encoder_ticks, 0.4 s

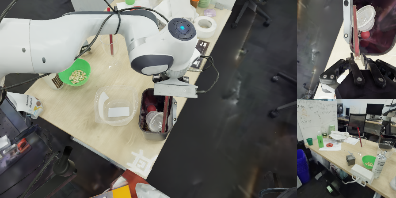R joints -35 63 1 -47 6 112 -75, 677 -438 183, 8 6 -99, -59 81 0, 27. Camera 331 -630 845, 34 30 -89, 67 -75 1
1652,2763,2054,1509,2117,3317,1199,27

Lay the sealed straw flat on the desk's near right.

1654,2745,2053,1474,2118,3340,1204,9
